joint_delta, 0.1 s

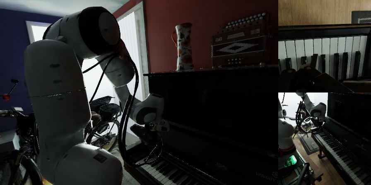R joints 11 -2 3 -151 28 149 0, 409 129 132, -2 24 -97, 18 96 23, 88. Camera -103 -340 597, 71 68 -17, 68 -73 -10

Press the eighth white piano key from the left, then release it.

R501641509557556550441500
